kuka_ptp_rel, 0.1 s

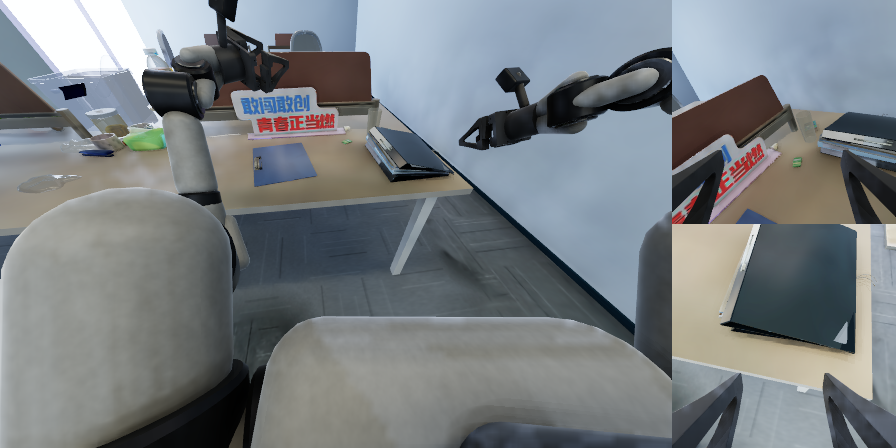R joints -46 91 -25 -123 96 39 2, 547 -281 190, 74 27 -61, 34 -94 0, 54. L joints -27 16 24 -122 10 43 -56, 636 210 339, 78 -63 6, -58 -75 -31, 83. Torso joints 409. Base. Camera 64 62 383, 69 0 -72, 0 -100 0

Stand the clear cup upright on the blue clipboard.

R: GRIP(55.3)
L: PTP_REL {A1 2.09, A2 2.36, A3 -4.07, A4 -1.30, A5 3.91, A6 1.19, A7 1.83}
L: GRIP(84.4)
